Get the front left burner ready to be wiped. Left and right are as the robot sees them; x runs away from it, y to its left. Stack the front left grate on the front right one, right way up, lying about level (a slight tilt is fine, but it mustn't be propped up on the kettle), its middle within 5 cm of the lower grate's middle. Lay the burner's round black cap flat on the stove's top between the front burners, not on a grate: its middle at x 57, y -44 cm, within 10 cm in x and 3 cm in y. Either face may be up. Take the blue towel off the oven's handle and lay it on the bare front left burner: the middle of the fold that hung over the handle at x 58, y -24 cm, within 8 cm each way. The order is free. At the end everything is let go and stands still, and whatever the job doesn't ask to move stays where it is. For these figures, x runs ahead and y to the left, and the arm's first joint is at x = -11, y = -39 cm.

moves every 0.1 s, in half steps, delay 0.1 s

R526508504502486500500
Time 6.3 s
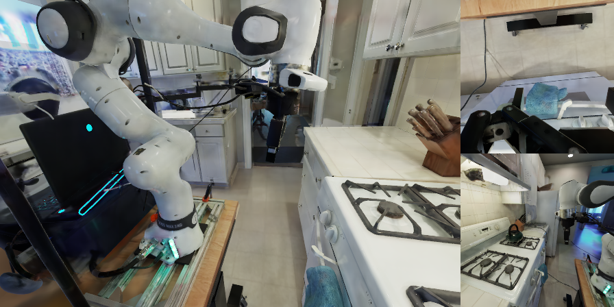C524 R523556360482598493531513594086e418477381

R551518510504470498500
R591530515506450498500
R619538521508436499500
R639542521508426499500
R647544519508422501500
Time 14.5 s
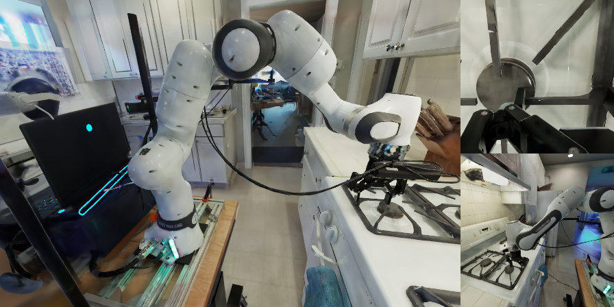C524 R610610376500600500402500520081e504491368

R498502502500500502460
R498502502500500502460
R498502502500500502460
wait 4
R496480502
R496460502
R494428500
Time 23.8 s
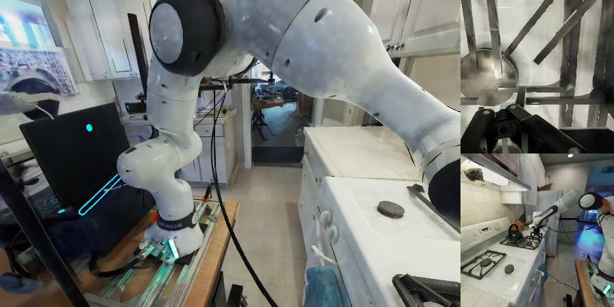C524 R582603278500600500402500519081e493489342

R494506504500502502514
R494506504500502502506
R494506504500502502506
R492506503
R492508505
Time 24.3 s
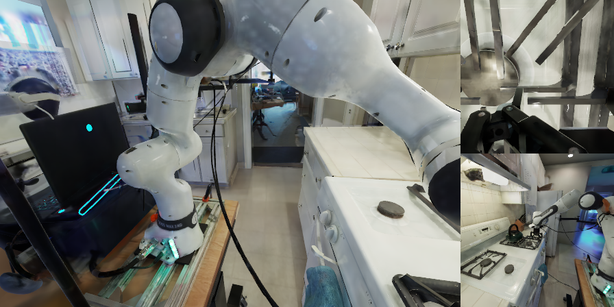C524 R583602278501600500402501519086e493489342

R492510505
R492508505
R492508505
R494506504
R496502502
hold
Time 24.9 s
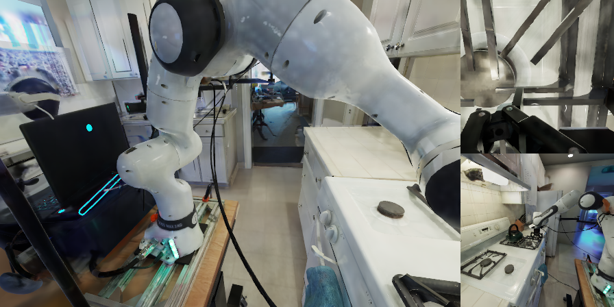C524 R582603279500600500402500520086e492488342

R500478500
R500458498
R504428502
R508402505
R523410536
R535428567
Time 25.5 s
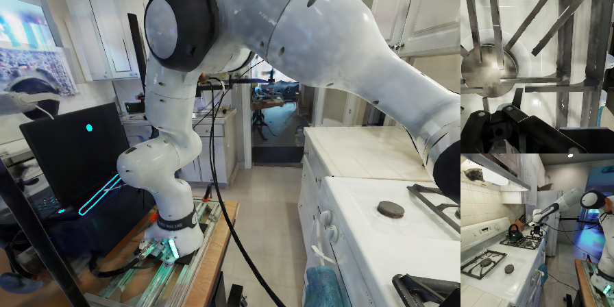C524 R582595280500600501402500521086e491487343

R550460602
R559486623
R560500633
R556506635
R554506631
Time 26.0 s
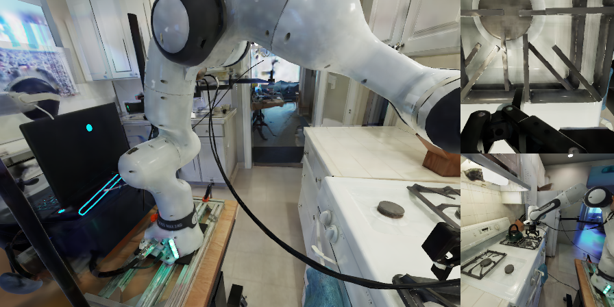C524 R593589301500600501402500520086e491485349

R554506629
R556506625
R558508625
R563510623
R569512624
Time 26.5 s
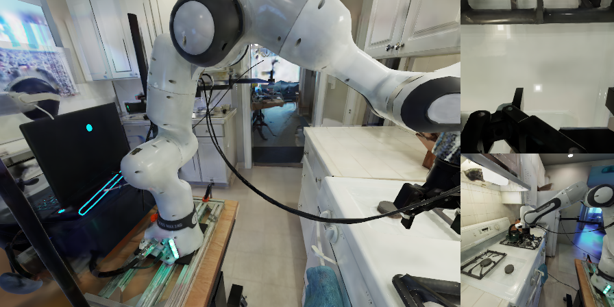C524 R604590331500600501402499520086e495485357

R575512622
R579512620
R581514621
R583514623
R581532619
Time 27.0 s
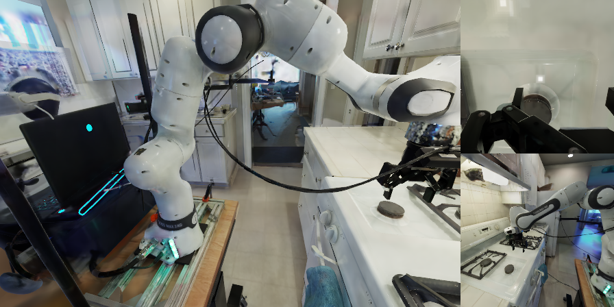C524 R614591355500600501402500520086e500488362

R580548613
R564578575
R549598540
R536594507
R533580493
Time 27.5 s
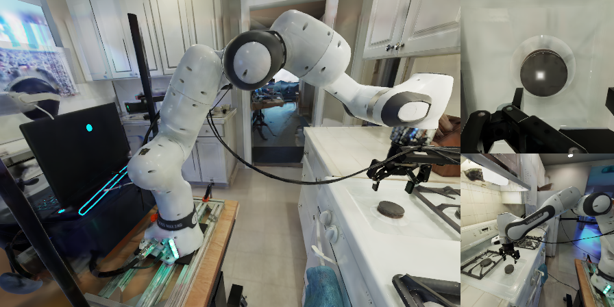C524 R622603374498600500402498520086e510497367

R529548488
R527522490
R527504490
R525498490
R523500490
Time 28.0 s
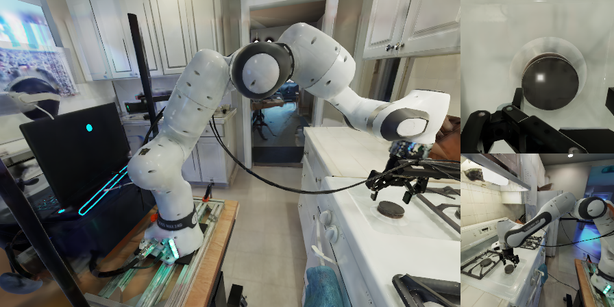C524 R623609374498600500402498520086e513501366

R519504491
R513508493
R508508497
R504506498
hold
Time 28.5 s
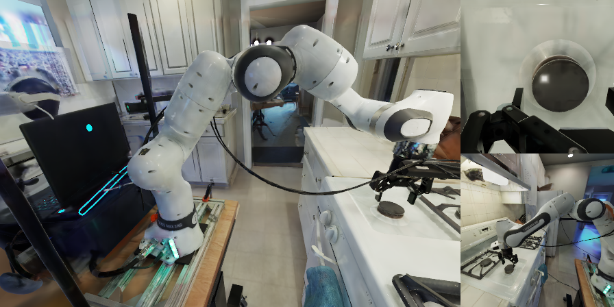C524 R626610373499600500402499520086e514502366

hold
R498496502
R498496502
R496498502
R496498502
R496498502
R496498502
R496498502
R496498502
R496498502
R496498502
R496498502
R496498502
R496498500
R496498500
R496498500
R496506500
R496514500
R496514500
R498518500
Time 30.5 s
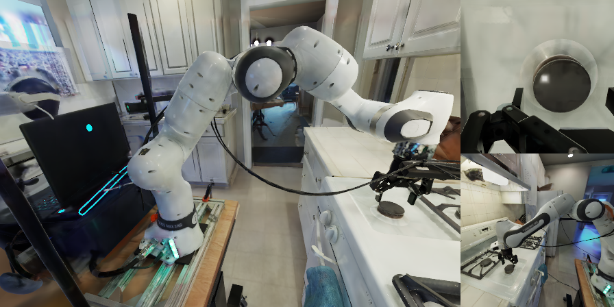C524 R625610373499600500402499520086e514502366

R502522500
R504522498
R506526498
R508528499
R508530499
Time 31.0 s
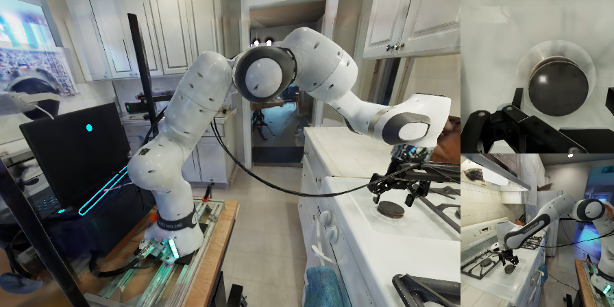C524 R624612373498600500402499520086e514502366

R510526497
R510522497
R512516497
R512514497
R512514497
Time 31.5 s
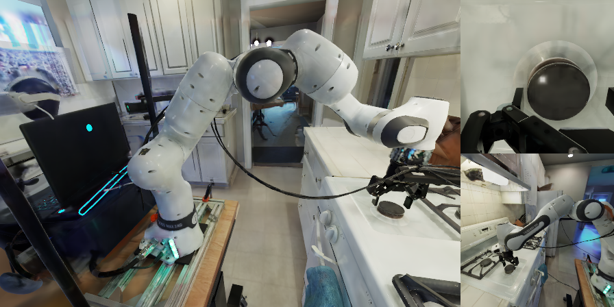C524 R624614373498600500402498520086e515503366

R510514497
R510512497
R508508497
R506504496
R506500496
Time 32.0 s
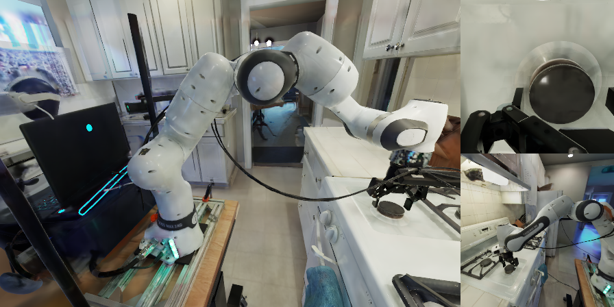C524 R625616373499600500402499520086e515504366

R506498498
R506496500
R502498500
hold
hold
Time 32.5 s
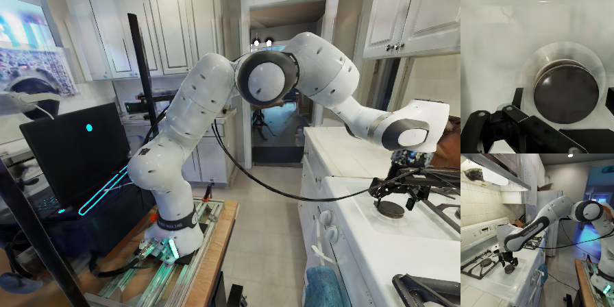C524 R626615373500600500402500520086e516504366

hold
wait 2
R498498500500500500460
R498498500500500500460
R498498500500500500460
R498498500500500500460
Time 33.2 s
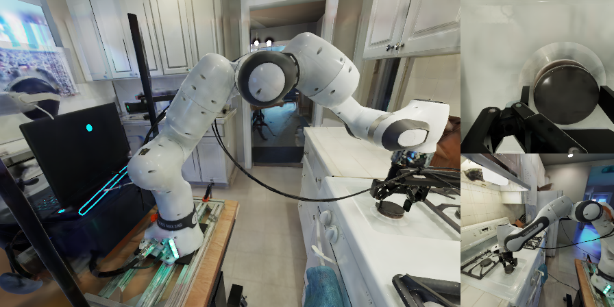C524 R626615373500600500402500520067e516504366

R498500500500500500460
R498500500500500500460
R498500500500500500460
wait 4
R498480500
R498460500
R496434494
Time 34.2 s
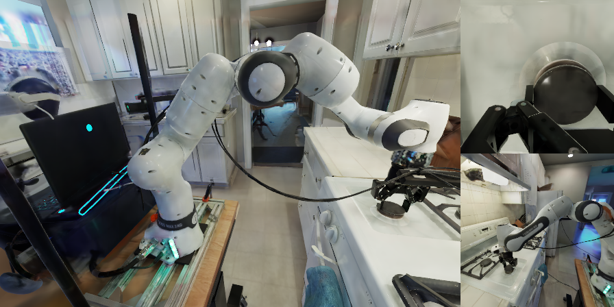C524 R626615373500600500402500520067e515503366

R493410487
R484414453
R474430422
R462458391
R454480372
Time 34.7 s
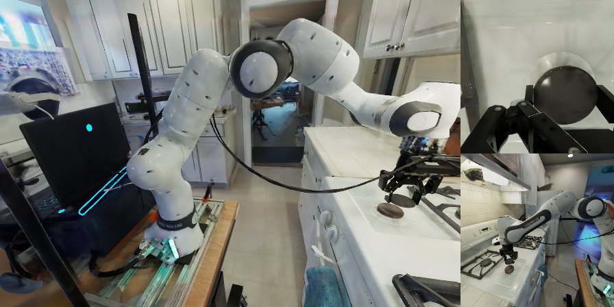C524 R625603363501600498402501522067e512499363

R446492365504494502490
R446494367504494502490
R450492374504494500490
R453490378504496498490
R460506397506496496490
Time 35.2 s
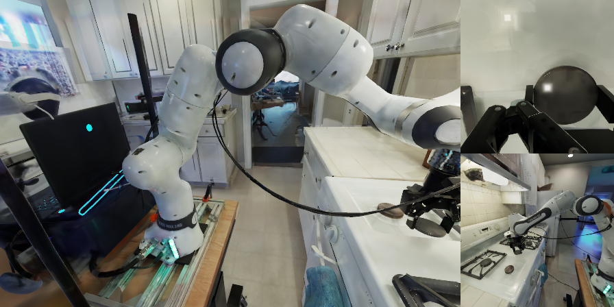C524 R618603335498600497402499522067e508497355

R465524413506496496490
R477540454506496494490
R489550487506496494490
R501544510506496494490
R507534517506496494490
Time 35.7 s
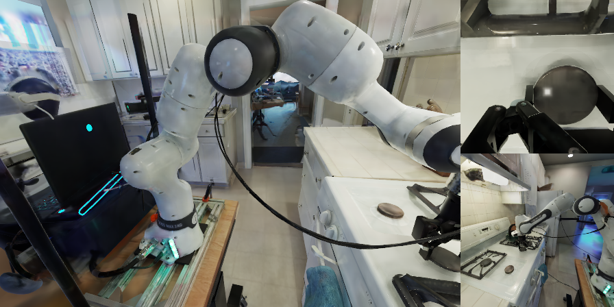C524 R612610322497600498402498522067e507497350

R509522515506496494490
R509516513504496494490
R509510513504496494490
R509506513504496494490
R509502511504496494490
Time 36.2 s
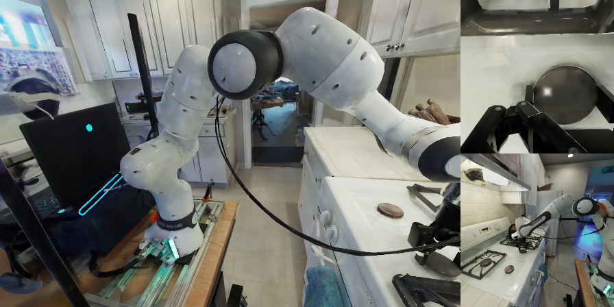C524 R612613323498600498402498522067e508498349

R507502511504496494490
R505500510504498496490
R502500506
hold
hold
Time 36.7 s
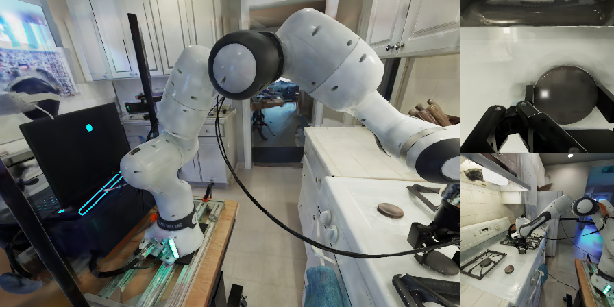C524 R613613324500600500402500520067e508498350

hold
hold
hold
R498498500500500500520
R498498500500500500520
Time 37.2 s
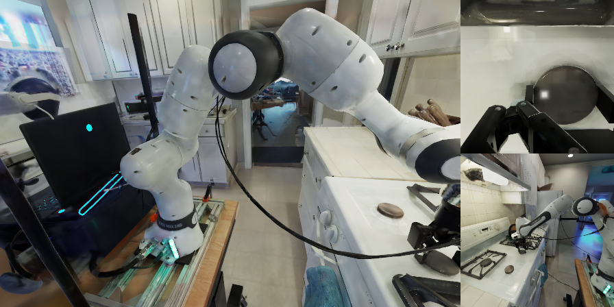C524 R613613324500600500402500520067e508498350

R498498500500500500520
R498498500500500500514
R498498502500500500505
hold
hold
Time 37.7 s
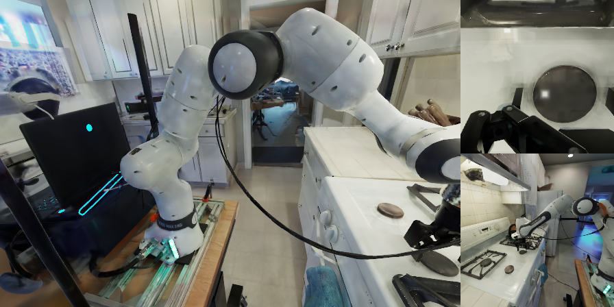C524 R613613324500600500402500520086e507498350

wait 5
R502480500
R502458500
R496430502
R488408505
R447418514494500504500
